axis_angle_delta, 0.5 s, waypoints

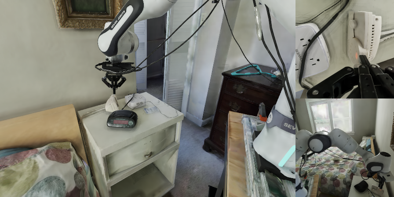R 722 -126 286, 8 4 -100, 74 67 9, 0. Camera 211 499 633, 39 -81 -44, -90 -44 0

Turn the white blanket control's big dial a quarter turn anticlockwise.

position: 0.1 0.0 -0.2; rotation: -0.34 -0.94 0.06 0.7; gripper: 0.0
